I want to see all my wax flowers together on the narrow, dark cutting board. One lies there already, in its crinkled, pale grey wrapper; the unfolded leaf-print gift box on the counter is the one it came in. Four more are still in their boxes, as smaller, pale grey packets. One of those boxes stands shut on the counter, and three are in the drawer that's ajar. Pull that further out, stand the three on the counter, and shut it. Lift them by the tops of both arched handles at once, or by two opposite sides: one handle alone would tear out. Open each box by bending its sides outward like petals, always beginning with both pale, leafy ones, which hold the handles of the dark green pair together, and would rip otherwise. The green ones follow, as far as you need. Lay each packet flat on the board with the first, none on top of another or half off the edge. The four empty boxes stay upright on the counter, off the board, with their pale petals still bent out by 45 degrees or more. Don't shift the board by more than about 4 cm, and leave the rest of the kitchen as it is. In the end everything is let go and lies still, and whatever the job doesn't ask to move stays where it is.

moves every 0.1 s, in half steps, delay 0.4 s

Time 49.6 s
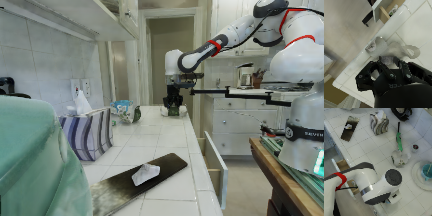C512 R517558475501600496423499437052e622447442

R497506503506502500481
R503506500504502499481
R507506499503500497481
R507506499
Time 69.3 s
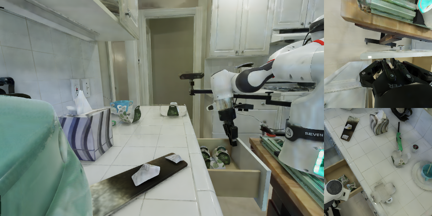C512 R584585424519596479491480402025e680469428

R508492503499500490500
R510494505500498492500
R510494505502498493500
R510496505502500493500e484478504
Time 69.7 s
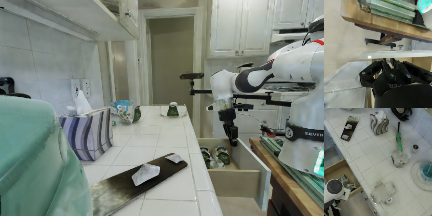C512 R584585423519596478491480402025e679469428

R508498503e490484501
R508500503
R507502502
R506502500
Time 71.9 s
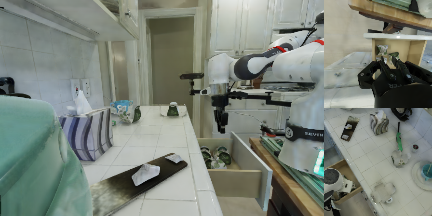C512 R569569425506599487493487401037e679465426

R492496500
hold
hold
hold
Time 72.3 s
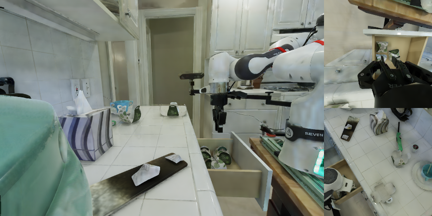C512 R565567425500599488494488401037e680467426

R504502502
R504502502
R504502502
R504502502
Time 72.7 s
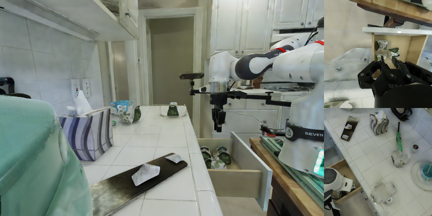C512 R565567425499599488494488401037e681469426

R504502502
R504502502
R504502502
R515530502
R528556504500502500500
R528564501
R530576497
R528582495
R519574494
R510562490e487500515
R500550492e479496522
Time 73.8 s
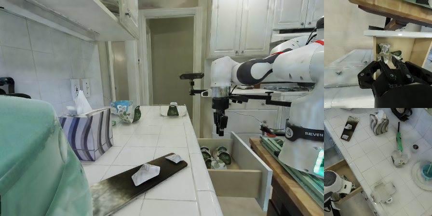C512 R569575427500599490493490401037e682469425

R496546493
R493534495
R492524497
R490516498
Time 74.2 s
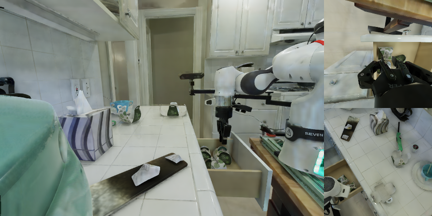C512 R573585426498599489492489401037e682471425

R492512500
R492512500499500499464
R492512497499500499464
R493510498499500499468
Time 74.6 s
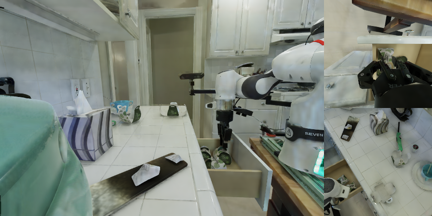C512 R573587425499599489493489401037e682471426

R494508500500500500477
R497504500500500500487
hold
hold
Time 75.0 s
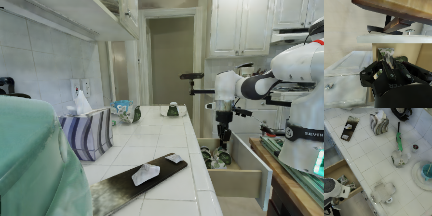C512 R572588425499599488492488401013e680471428

hold
hold
hold
hold
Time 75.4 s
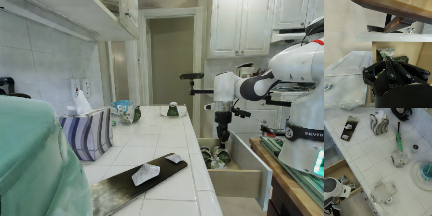C512 R571589425499599488493488401002e679470428

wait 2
R501476499
R499456499
R489416500
R482386498
R480370499e507452463
R480366499499496496498e505462470
R493406498500496494498
R504446499500496494498
R514478498497496494498
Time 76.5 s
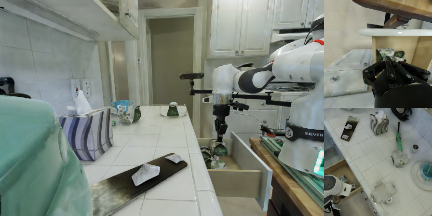C512 R566575426496599488491488401002e680467426

R517490498496496496498
R516490499496496496498
R516490499496496496498
R511490500
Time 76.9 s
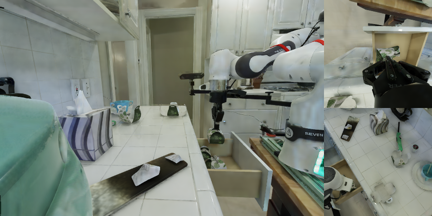C512 R563565426497599490491490401002e680463424

R506492503
R503494503
R499496501
hold
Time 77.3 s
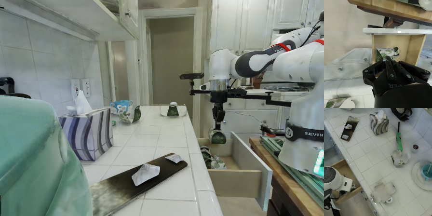C512 R565564425499599489492488401002e680463424

R496498501
hold
hold
hold
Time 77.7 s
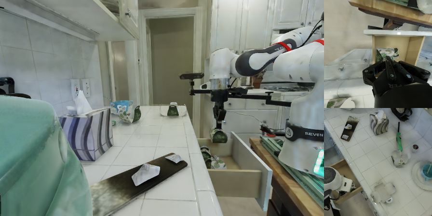C512 R566564426500599488493488401002e680463423

hold
hold
hold
R476464486499510501498
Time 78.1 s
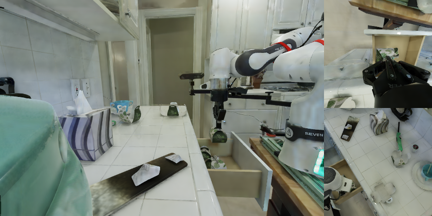C512 R566563426499599488492488401002e681463423

R451426474499522501498
R432394465499530501498
R421380462499534501498e460492539
R415384458499536499498e446486550
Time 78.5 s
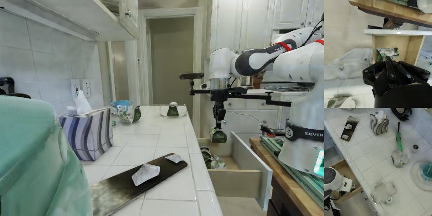C512 R564561425498599487491487401002e680463423

R408388457497538500498
R410414455496536498498
R412438458497534497498
R418458461499532496498
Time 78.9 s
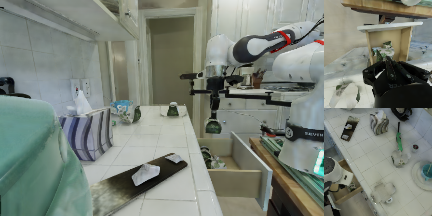C512 R555545420495599486478485404002e677461426

R440478476502524496498
R434492476502522496498
R427502475503524497498
R413506468501526499498
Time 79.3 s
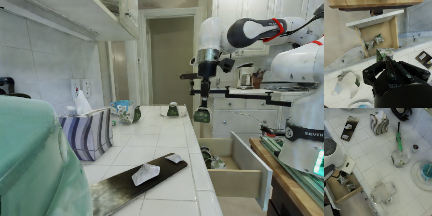C512 R542533412491598483464481409002e668459433

R430512477503522497498
R426516476502522496498
R422518474502524496498
R411518468500526497498
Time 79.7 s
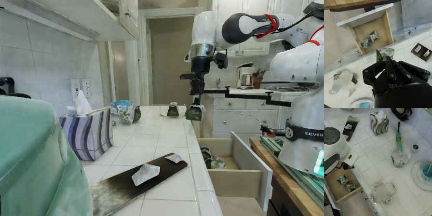C512 R533530406489598483456480412002e659455437

R427518480503520497498
R424518477503522497498
R419518477503524497498
R411520471501526499498
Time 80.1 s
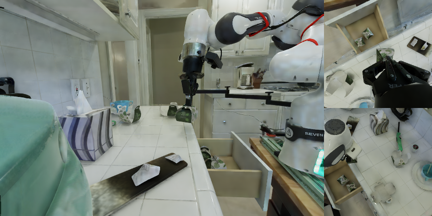C512 R522531399488598482448479417002e646449439

R427518480503522497498
R423518479504522499498
R419516477504524499498
R409518472503526500498e398462466
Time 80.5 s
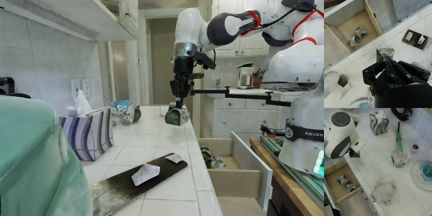C512 R512532393487597482442477422002e634445439

R426518482504522499498e416468471
R430522483504522499498
R435526486504522499498
R438528489504520502498
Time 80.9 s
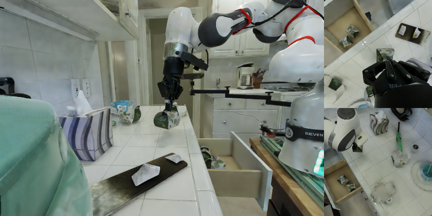C512 R503532388485597482436477427002e624442437

R444528492504518502498
R459530500506514500498
R473534509506512500498
R482534513506510500498
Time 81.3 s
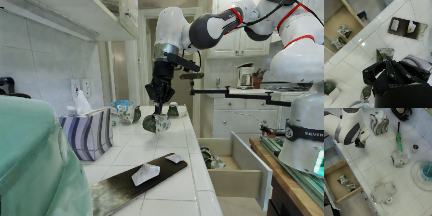C512 R495534383484597482431476432002e614440435

R487534515506508500498
R487534515507508502498
R487532512507508502498
R487532512507506502498
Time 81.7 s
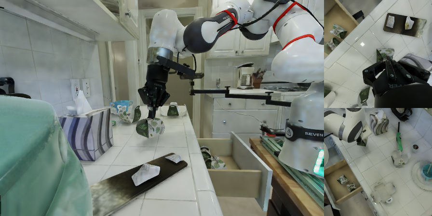C512 R491537381484597482429476434002e608440434

R488528514508506503498
R488524517508506503498
R488518517508506503498
R491516517510506502498
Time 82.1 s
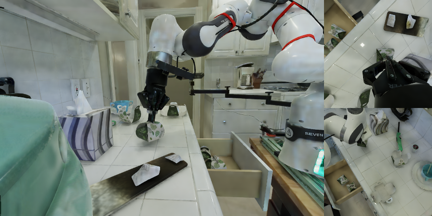C512 R491540381485597481428476435002e607440434

R490514515510506502498
R490514515510506502498
R491512514507506502498
R495508510506504500498
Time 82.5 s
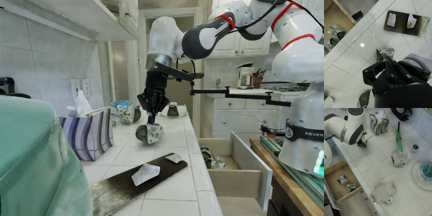C512 R490541381485597481428476435002e606440433

R498504507
hold
hold
hold
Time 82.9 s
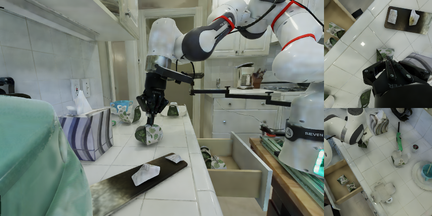C512 R489543383484598485427478436002e605439432

hold
hold
R500500497499500501534
R500500497499500501534
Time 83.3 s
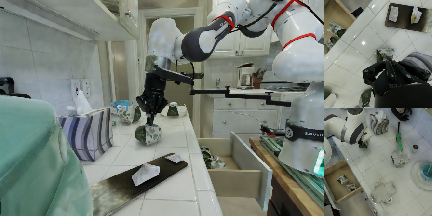C512 R489543384484598486426479436002e605438431

R502500496499500501531
R503502497497500500521
R503502497497498500511
R503502497
